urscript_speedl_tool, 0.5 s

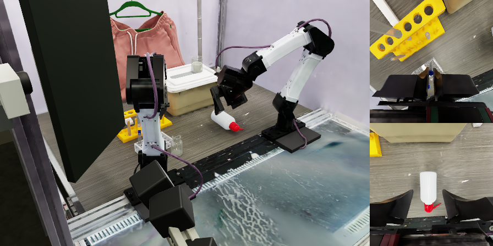R 166 636 1165, -37 71 59, 84 -1 54, 85. L -104 607 1059, -5 84 53, 100 1 8, 12. Camera 723, 0 52 85, 100 0 0

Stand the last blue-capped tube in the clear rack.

speedl(in_tool([-0.051, 0.001, 0.078, 0.01, 0.02, 0.03]), a=5) # right
rq_move(6) # right
speedl(in_tool([-0.017, 0.001, 0.010, 0.00, -0.01, 0.00]), a=5) # left
rq_move(255) # left
